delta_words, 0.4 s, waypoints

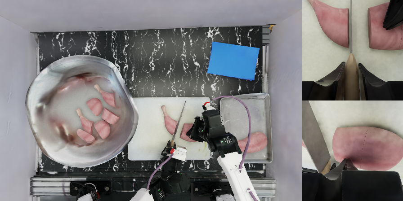R 170 796 -164, -29 95 7, 91 30 -29, 0. L 91 805 -219, 25 56 79, 95 2 -31, 20. Camera 852, -1 100 -2, 100 1 0

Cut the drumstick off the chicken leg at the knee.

R right 2 down 9 away 2 ccw 1 tipright 1 L right 2 up 4 tipaway 1 tipright 1 close 20
